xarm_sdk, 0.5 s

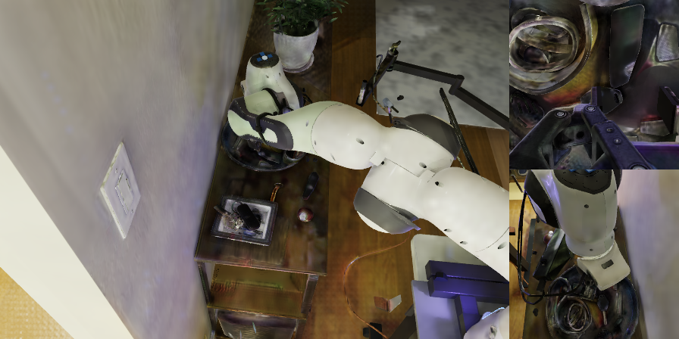R 576 -551 79, 2 -14 -99, 30 95 -13, 50. Camera 489 334 1046, 7 -62 -78, -99 -12 0
arm.set_servo_cartesian([575.8, -551.3, 78.8, -172.5, 3.7, 162.9])
arm.set_gripper_position(487)

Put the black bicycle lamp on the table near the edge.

arm.set_servo_cartesian([578.4, -557.0, 38.6, -173.2, 3.4, 161.3])
arm.set_gripper_position(449)
